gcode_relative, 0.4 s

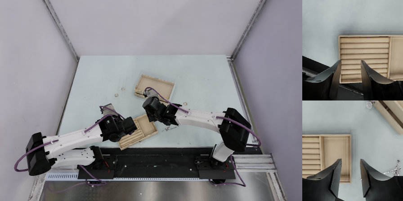R 237 18 108, 61 31 -73, 43 -90 -2, 33. L 150 199 113, 62 22 -75, 42 -90 8, 34. Camera -181 14 952, 51 1 -86, 0 -100 -1

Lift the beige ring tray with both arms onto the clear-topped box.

T1 G91 G1 X-7.6 Y-5.2 Z-48.2 A-2.1 B1.3 C0.2 S34.0
T2 G91 G1 X-9.5 Y9.2 Z-46.2 A2.7 B1.3 C-0.8 S34.0
